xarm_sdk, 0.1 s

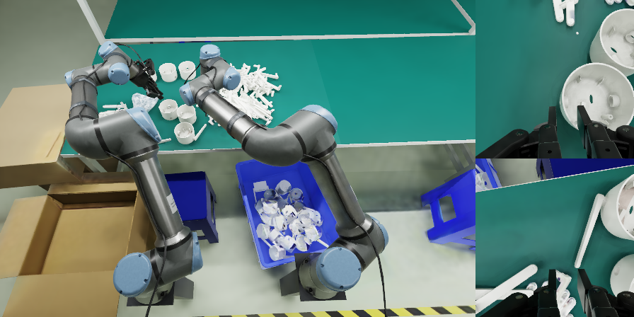R 694 110 106, -15 9 -98, 16 98 7, 22. L 821 357 100, 5 -46 -89, -97 -22 6, 22. Camera -91 -3 1043, 50 -1 -87, -3 -100 0
right.set_servo_cartesian([694.0, 110.0, 106.5, 175.9, -9.3, 171.5])
right.set_gripper_position(216)
left.set_servo_cartesian([821.2, 356.7, 100.3, 175.8, -26.9, -75.1])
left.set_gripper_position(210)

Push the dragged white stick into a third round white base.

right.set_servo_cartesian([720.3, 39.5, 108.2, 179.6, -8.0, 188.9])
right.set_gripper_position(223)
left.set_servo_cartesian([822.2, 356.8, 98.9, 175.8, -26.9, -75.2])
left.set_gripper_position(213)
